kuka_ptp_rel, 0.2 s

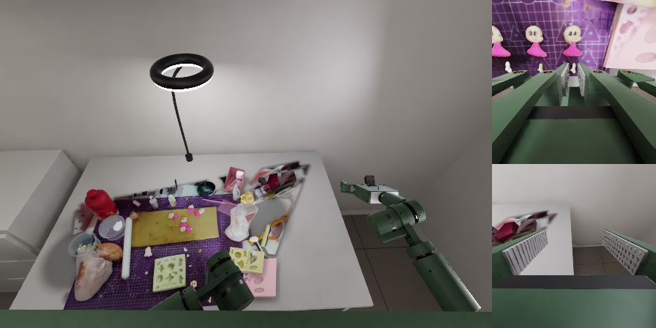R joints 112 -88 72 77 -9 -52 -157, 671 -429 174, 75 -2 -66, -2 -100 2, 85. L joints -82 -118 146 -72 22 91 -60, 304 54 18, 0 0 -100, 5 -100 0, 15. Torso joints 344. Base. Camera 114 -2 905, 67 -1 -74, 0 -100 1

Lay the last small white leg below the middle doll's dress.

L: PTP_REL {A1 -0.29, A2 0.32, A3 0.34, A4 -0.01, A5 -0.38, A6 0.03, A7 -0.26}
L: GRIP(23.2)
